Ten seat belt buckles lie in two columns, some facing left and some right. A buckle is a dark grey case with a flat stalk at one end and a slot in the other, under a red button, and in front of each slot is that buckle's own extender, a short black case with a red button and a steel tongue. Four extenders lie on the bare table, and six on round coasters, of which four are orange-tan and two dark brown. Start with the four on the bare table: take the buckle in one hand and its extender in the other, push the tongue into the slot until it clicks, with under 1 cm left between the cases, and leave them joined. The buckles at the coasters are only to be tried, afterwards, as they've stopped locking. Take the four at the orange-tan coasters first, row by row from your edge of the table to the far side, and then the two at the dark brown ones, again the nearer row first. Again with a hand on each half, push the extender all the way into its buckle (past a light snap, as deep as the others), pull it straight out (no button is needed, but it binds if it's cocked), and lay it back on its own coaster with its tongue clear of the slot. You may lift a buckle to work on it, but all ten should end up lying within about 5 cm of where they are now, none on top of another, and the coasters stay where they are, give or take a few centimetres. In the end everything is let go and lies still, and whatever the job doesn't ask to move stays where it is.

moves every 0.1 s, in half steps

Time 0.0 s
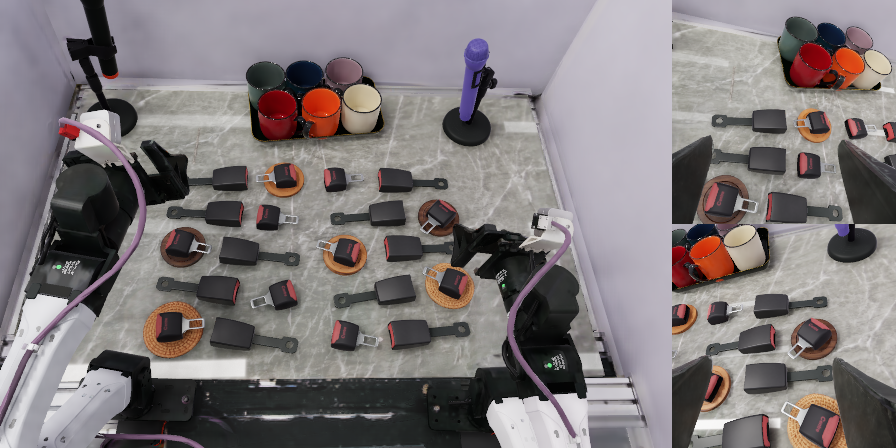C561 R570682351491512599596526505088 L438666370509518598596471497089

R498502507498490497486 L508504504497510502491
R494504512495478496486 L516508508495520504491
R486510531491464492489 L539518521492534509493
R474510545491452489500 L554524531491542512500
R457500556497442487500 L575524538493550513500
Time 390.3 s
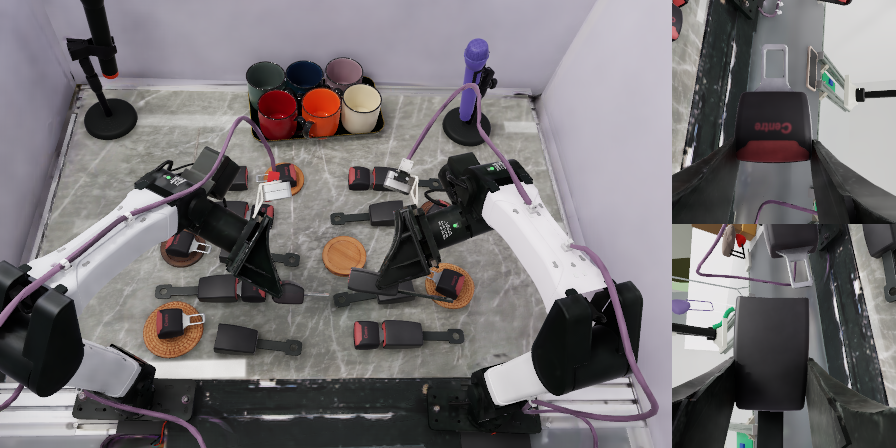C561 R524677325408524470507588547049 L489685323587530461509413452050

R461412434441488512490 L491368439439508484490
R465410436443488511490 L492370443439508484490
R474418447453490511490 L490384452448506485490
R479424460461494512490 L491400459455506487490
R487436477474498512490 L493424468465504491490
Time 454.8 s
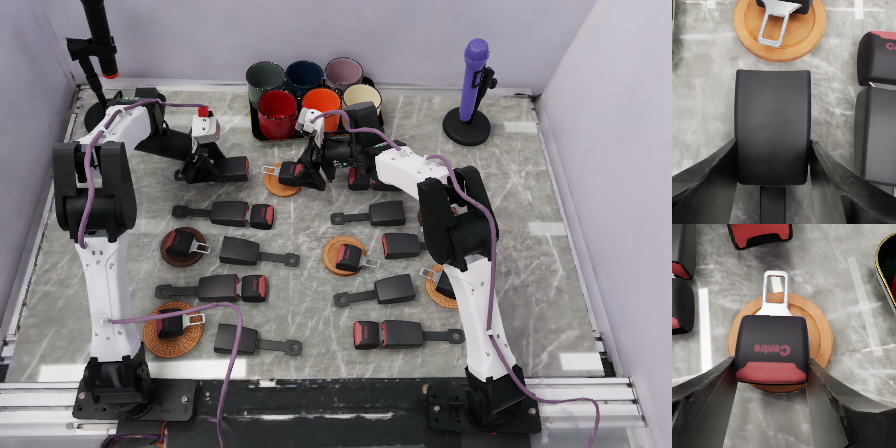C561 R490729410409539511514504599050 L454730409588546507507501400049

R493520511512502499490 L485532504503500508490
R495524509510502497490 L485534504502500509490
R495520509510502497490 L487532503502500509490
R495516506510502497490 L486530501502500509490
R495514506510502497490 L487528500501500507490
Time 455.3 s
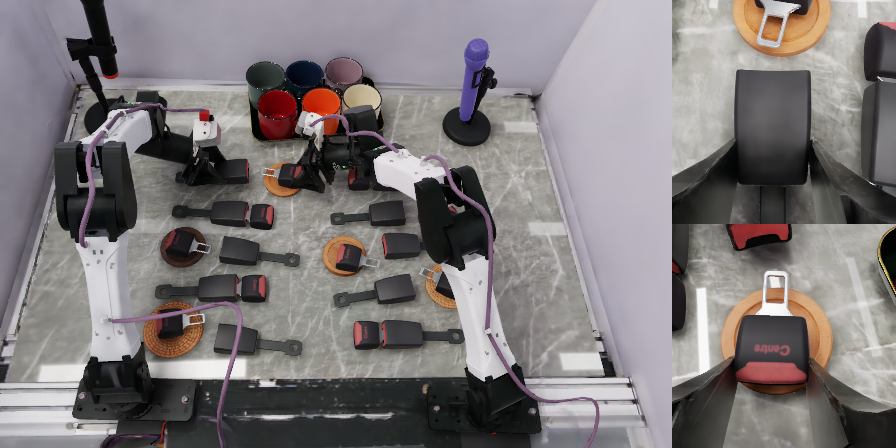C561 R489732411409539512514503599050 L454732410588546507507502400049

R495510506510502497490 L486522501501500507490
R495510504508502497490 L487520503501500507490
R497512502508502497490 L487518500501500507490
R497512502508502497490 L486518501501500507490
R497512502508502497490 L487518500501500507490
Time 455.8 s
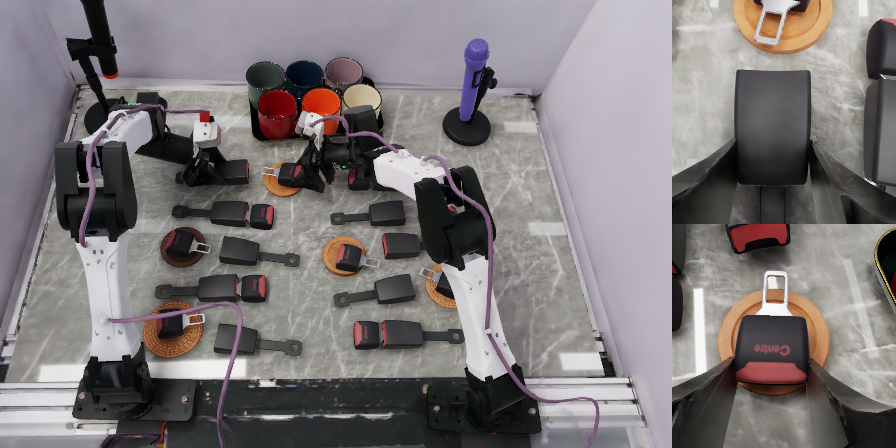C561 R489732411409539512514501599050 L453733410588547507507502400049

R497510502508502497490 L487516500501500507490
R496506501 L492512499499500506490
R497504502 L494506499
R500504500499502498525 L499502498500502503527
R502502499499502498525 L502500499500502500527
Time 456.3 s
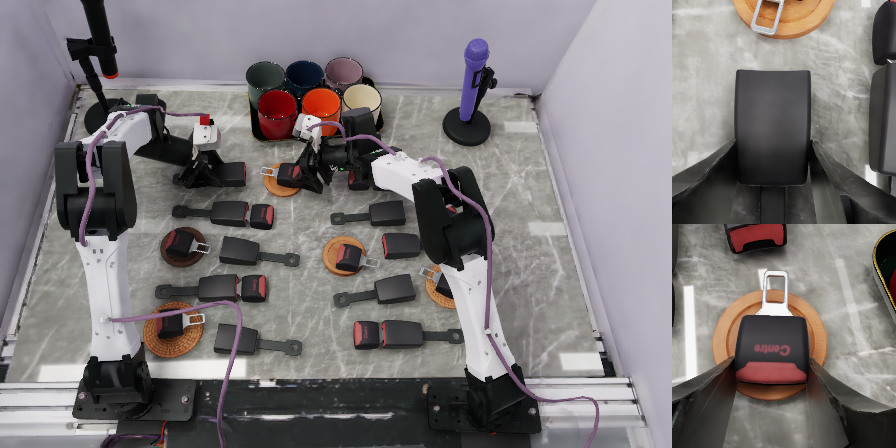C561 R489733411409540514514498599061 L452735410587549507507503400060

R502502499497502500524 L502498499500500500525
hold
hold
hold
hold
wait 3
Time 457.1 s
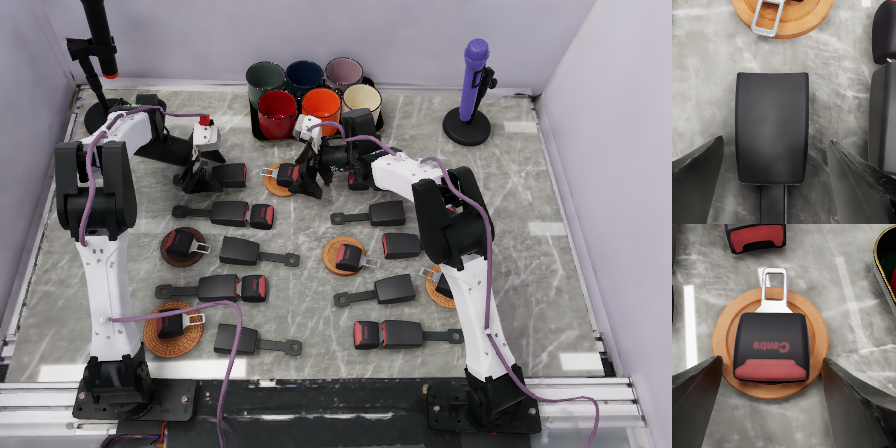C561 R489733411409540515515498599074 L452735410587549507507503400074

hold
R502468499 L502466499
R502438499 L502436499
R500408497 L503404498
R498376501 L501374502
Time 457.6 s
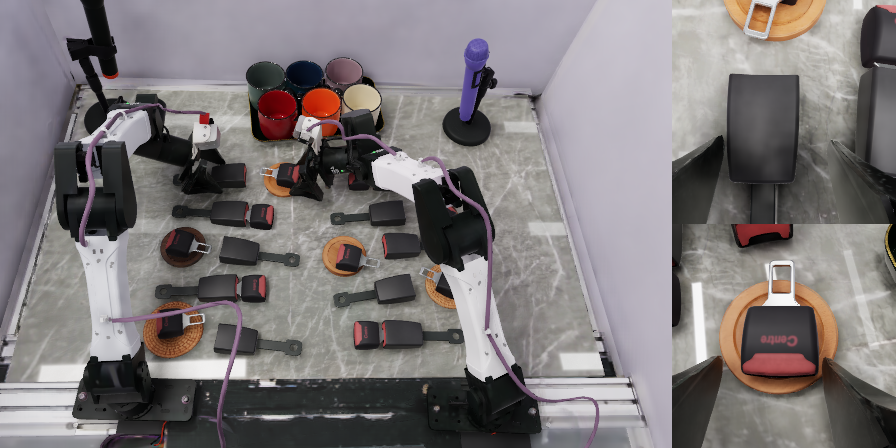C561 R489733410410542513515503599074 L452733408587550506507499400074

R490360497507498502500 L497370500506504505500
R484362489510498503500 L495384486506508511500
R474392460507498499500 L484416457502512516500
R464422434505498496500 L473446432502514522500
R469448438 L475460438502514519500
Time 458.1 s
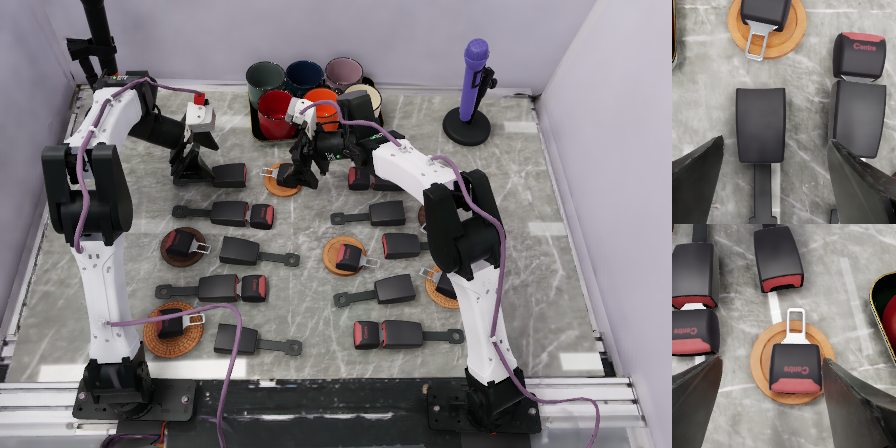C561 R485717405410542512514500599074 L450718405584554503504500400074

R469462433502498496488 L469468430503514520500
R469462438503500498488 L463476430503514520500
R472464441503502498491 L460484425503512520500
R467456437507502499500 L457484425506514521500
R459450433508502501500 L456486423507514522500
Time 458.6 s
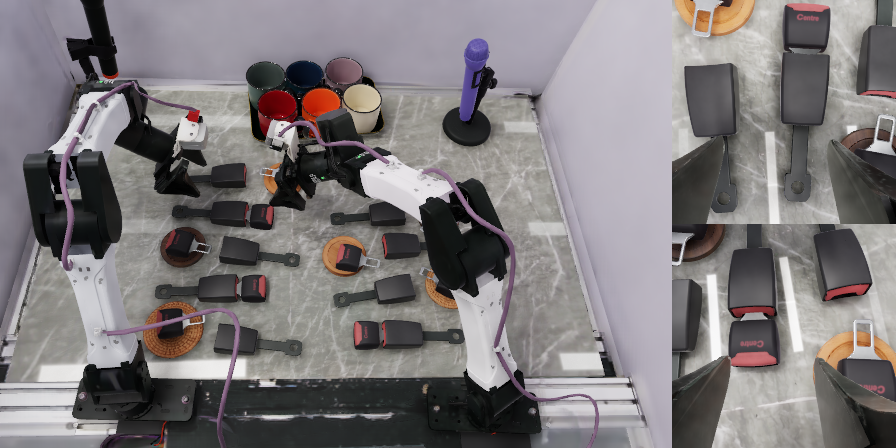C561 R479718390412547509511503599062 L445716392578562498498499400074

R464454440510502503500 L461488429506514521500
R461460439510502503500 L459496428506516521500
R462466441510504503500 L457500427506516521500
R466470446508504501500 L458504429505516519500
R466478450510504503500 L461508434505516519500
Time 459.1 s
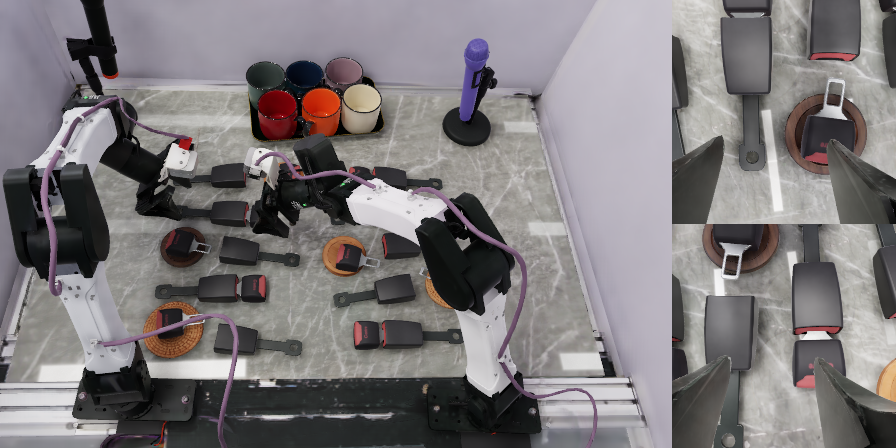C561 R472719375413549507510504599062 L438717380571570493491499400074

R469480460511504504500 L464510444506514518500
R475484471511504504500 L471514449506514518500
R478482479509504505500 L472512461507512515500
R481474489509504505500 L477506477510510513500
R486474495509504505500 L480506487509510511500
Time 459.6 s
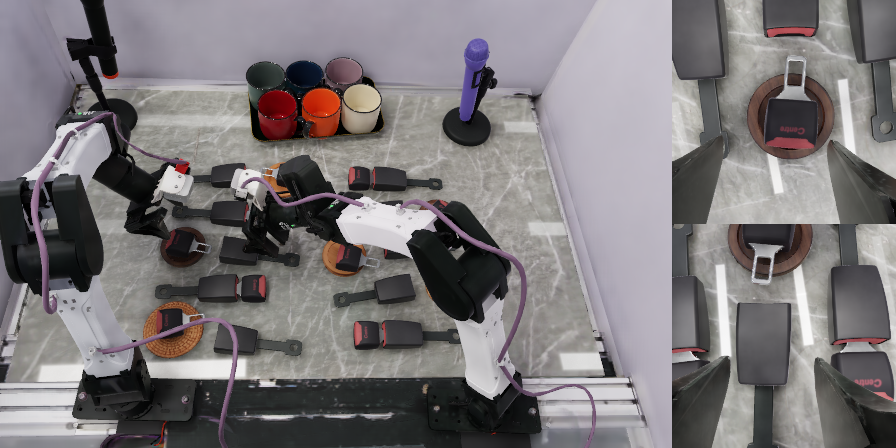C561 R468722367414551507510503599062 L435720371565575490486498401074

R490476500509502505500 L483506491509510511500
R490480500509502505500 L485506491507508509500
R492482499509502505500 L487506490507508509500
R490486497509500505500 L488504491507508509500
R490488497506500505500 L487504493507508509500
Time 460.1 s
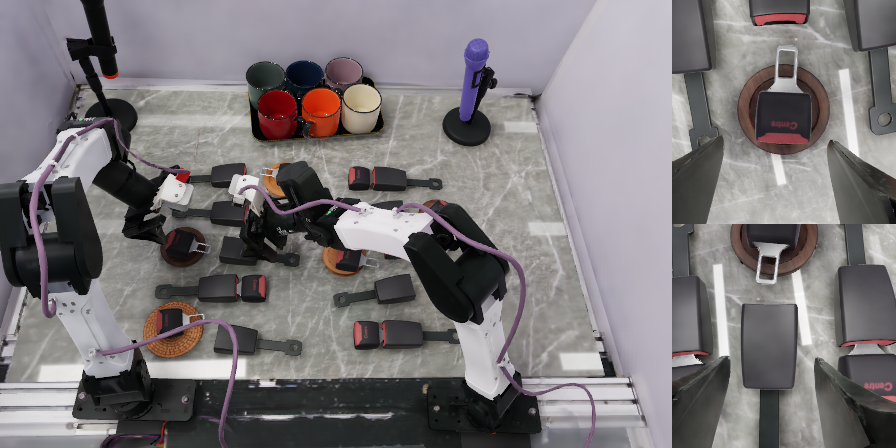C561 R467724365414551508510502599062 L433722369562578489484499401074

R490486500506500505500 L488502494506508508500
R492484503506502505500 L491500495505508506500
R495486504505502504500 L493496498506506505500
R495486504505502504500 L495496496505506504500
R495484504505500504500 L495494496505506504500
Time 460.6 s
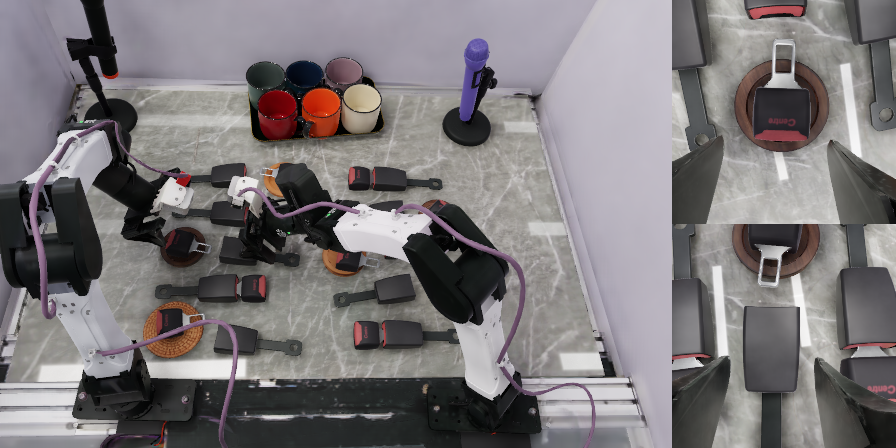C561 R467724365414551508511502599062 L433723369561579489483499402074

R495484504505500504500 L495494496505504504500
R495484504505500504500 L496494498504504502500
R495486504505500504500 L498496497
R497486502
R498488504
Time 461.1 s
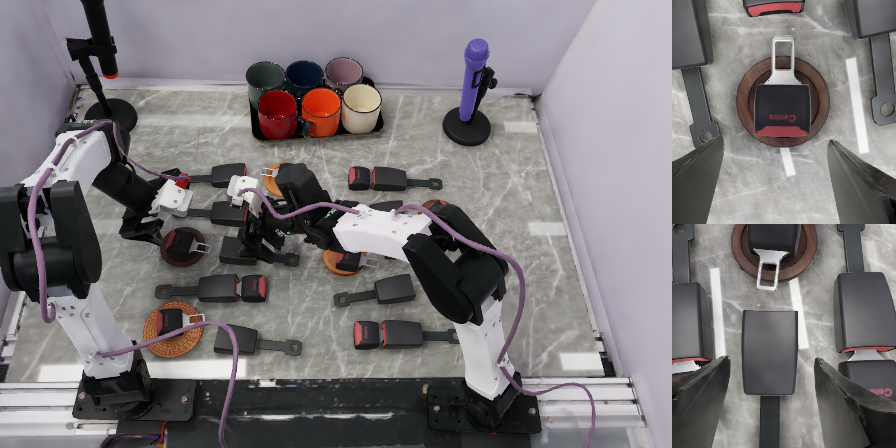C561 R466723366414550509511501599062 L432722369560580490480502402074

R500490503
R501490502
R501490502
R501492502
R500494500
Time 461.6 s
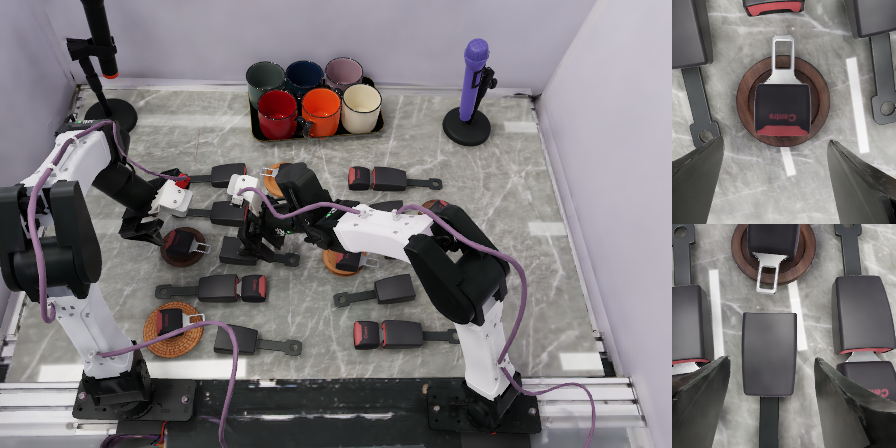C561 R466722366413549510511500599062 L432722369559580490480502402074

hold
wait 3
R498504497 L504520495496500498500
R494506492 L507540489493500498500
R494520492 L505556491494500499500
R494530495 L504564499
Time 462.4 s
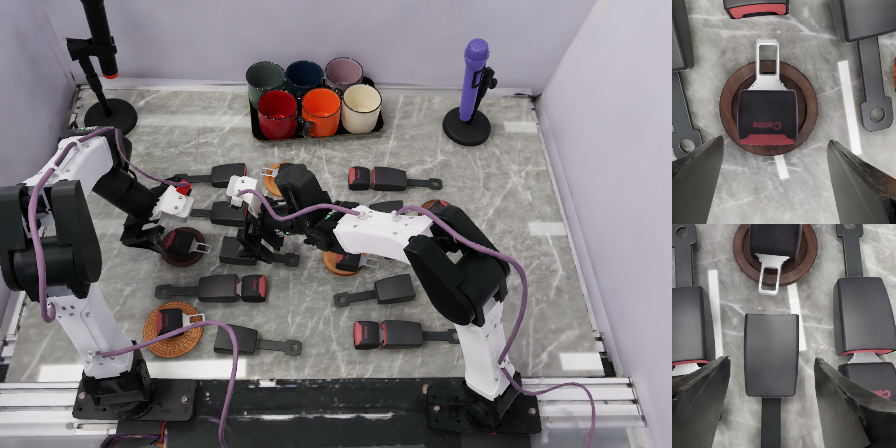C561 R465723365413549510511499599062 L432726366560579487480498402074

R496542498 L503564510
R497556502 L502560516
R498568501 L501550517
R498580501 L501544514
R500578500495500496500 L501534514
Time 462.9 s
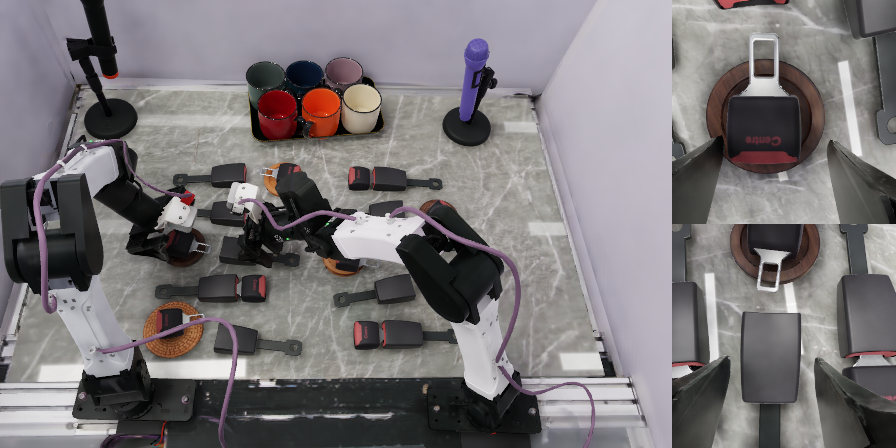C561 R465727365412547510510498599062 L433734366560579487480498402074

R500566500495500496500 L501528512
R500552500 L501522512
R500542500 L502518506
R499540498 L502516506
R503542498495500496500 L502516503
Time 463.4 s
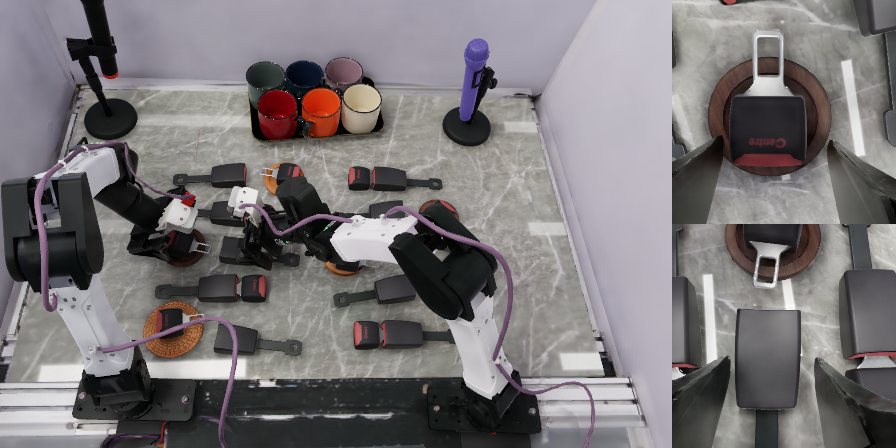C561 R464730365412546511511497599062 L432735367560579488480500402074

R503544498494500495500 L502516506
R504544495494500495500 L502514503
R504542495494500495500 L502510503499502498460
R504536495494500495500 L503504500500502500460
R502522496495500496500 L503500500500502500460
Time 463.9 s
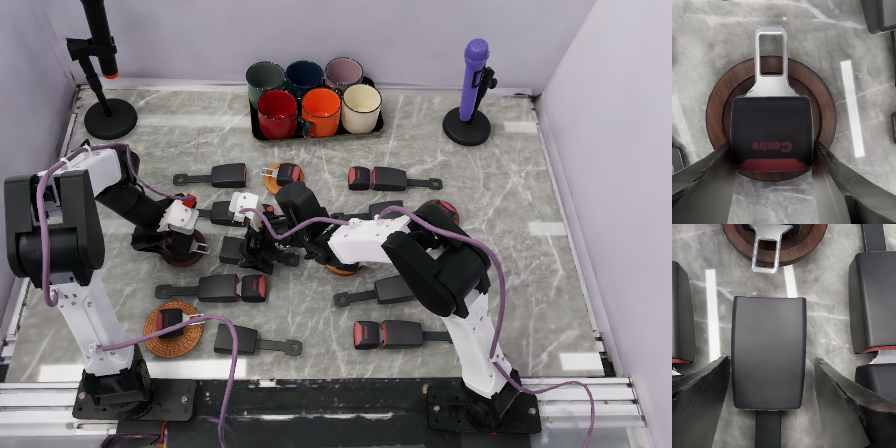C561 R465735365413548510510499599062 L432737367560579487480499402051

R500504500 L501498502500500500460
R500496500 L501498502500500500460
R500496500 L498498501500500500460
R500496500 L501488502
L498478501
R498496501 L500472500500488500490
R498496501 L500466500500474500490
R498496501 L502468499502462499490
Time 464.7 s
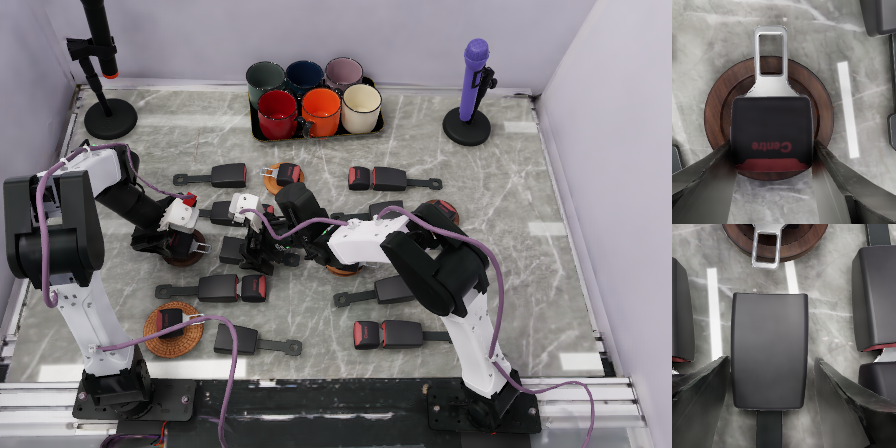C561 R465736365413549510511500599062 L432737366560579488484497401051

R498496501 L504470499504454499490
R499496498 L505474504505450496490
L504478512506446495490
R498496501 L503480518506444495490
R498496501 L503480518508444494490
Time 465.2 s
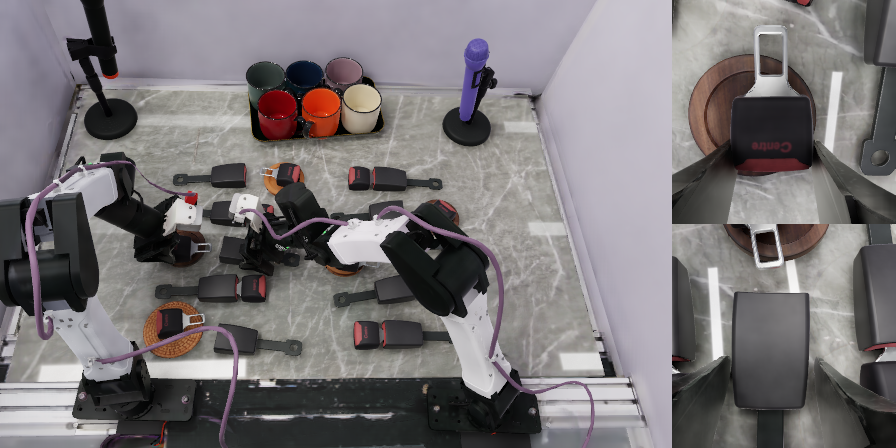C561 R465736365413549509511500599062 L433736363558581503511496401051

R498496501 L503488520508458494490
R497494502 L503500523509472493490
R497494502 L501504524509484493490
R497496502 L503506520508490494490
R498496501 L502502516507492492490
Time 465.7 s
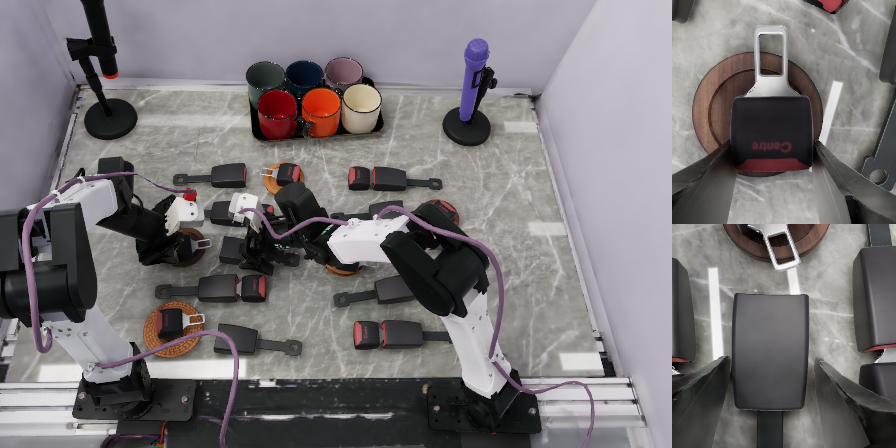C561 R465735365413549509511500599062 L433737364557581512523497403051

L503500513505494494490
L503500510505494494490
L503500510504496495490
L503500510505496494524
L503500510506496495524
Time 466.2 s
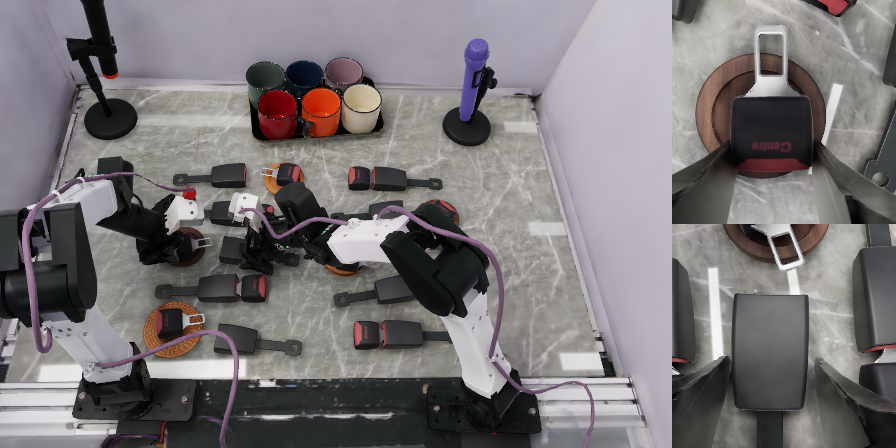C561 R465735365413549509511500599062 L433737365558580513525498403061

L502500509505498496523
L502498506
L501496502
L500496500
hold
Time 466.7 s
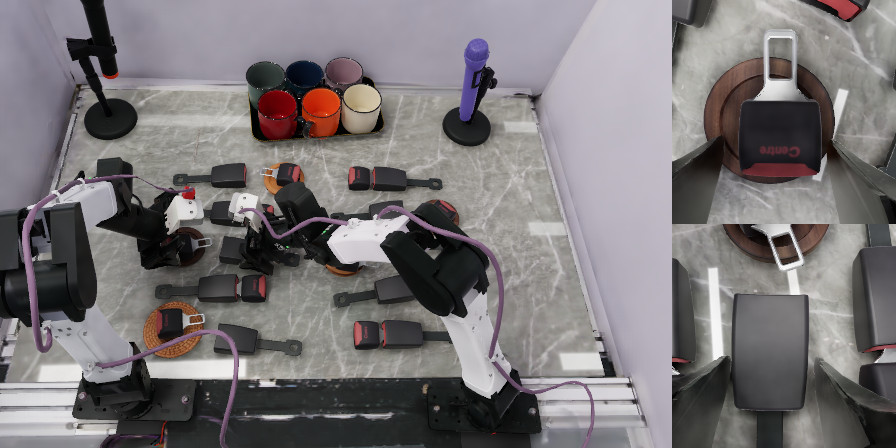C561 R465735365413549509511500599062 L433737366559579515525500403074

L499484498502500486500
L499472498504500476500
L499472498504500476500
L500474500509504473500
L504478502513508467500
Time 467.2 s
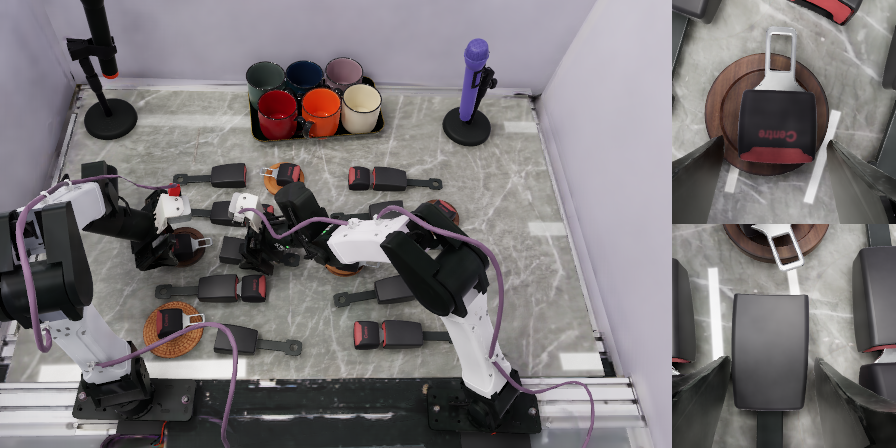C561 R465735365413549509511500599062 L432735365568571518529497404074

L502480503515508461500
L501482504517506457500
L505478506520508457500
L505474509523508454500
L506476511521508468500
